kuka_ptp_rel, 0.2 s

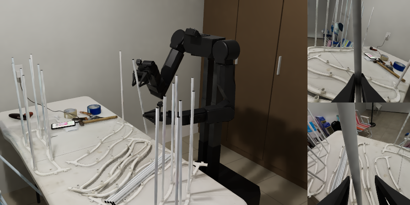R joints -29 2 29 -111 -16 -9 72, 486 0 396, 77 45 -45, 49 -87 -4, 42. L joints 2 -6 -24 85 20 -18 6, 426 -14 195, 77 -64 8, -63 -73 25, 10. Camera 1376 1486 921, -53 -78 -34, -83 56 0

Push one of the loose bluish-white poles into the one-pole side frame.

R: PTP_REL {A1 -0.06, A2 0.01, A3 0.01, A4 -0.01, A5 -0.01, A6 -0.02, A7 0.02}
R: GRIP(41.8)
L: PTP_REL {A1 0.03, A2 -0.12, A3 -0.09, A4 -0.26, A5 0.05, A6 -0.04, A7 0.27}
L: GRIP(0.0)
